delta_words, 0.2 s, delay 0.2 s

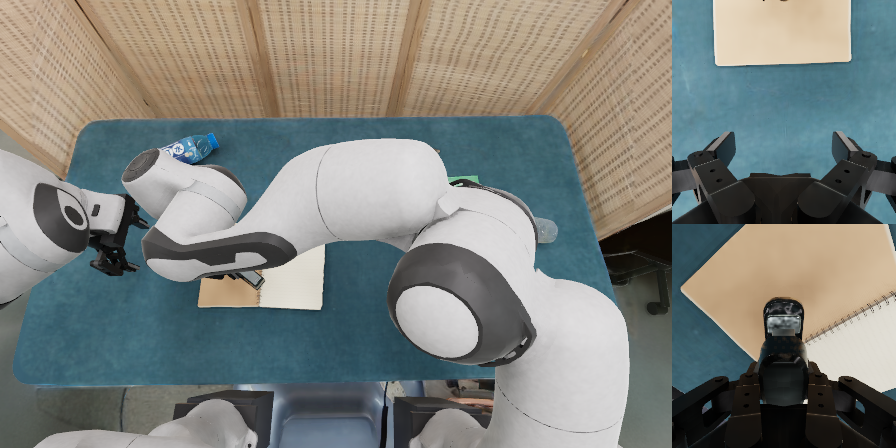R -208 781 210, 24 94 -22, 59 4 81, 28. L -411 736 240, 17 99 0, -3 0 -100, 85. Camera 875, 1 93 37, 100 -1 0

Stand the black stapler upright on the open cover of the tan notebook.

R left 18 down 42 away 23 cw 7 tipright 3 close 28 L right 0 tipaway 0 open 1
